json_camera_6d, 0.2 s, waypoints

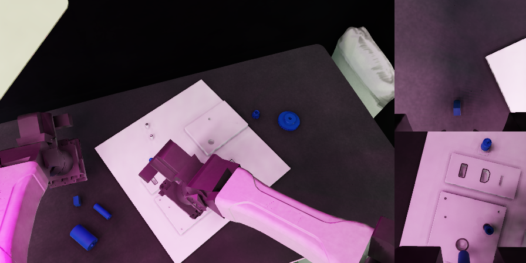R -7 172 683, -27 26 93, 61 -70 37, 13. L -301 122 739, -9 11 99, 97 -22 11, 33. Camera 757, 0 -47 -88
{"right": {"position": [-0.007, 0.172, 0.683], "rotation": [-0.748, -0.663, -0.026, 0.608, -0.701, 0.374], "gripper": 0.013}, "left": {"position": [-0.301, 0.122, 0.739], "rotation": [-0.230, -0.969, 0.089, 0.969, -0.219, 0.115], "gripper": 0.033}}

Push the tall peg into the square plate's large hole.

{"right": {"position": [-0.013, 0.174, 0.694], "rotation": [-0.749, -0.661, -0.029, 0.605, -0.702, 0.376], "gripper": 0.000}, "left": {"position": [-0.304, 0.121, 0.739], "rotation": [-0.230, -0.969, 0.088, 0.968, -0.218, 0.121], "gripper": 0.032}}
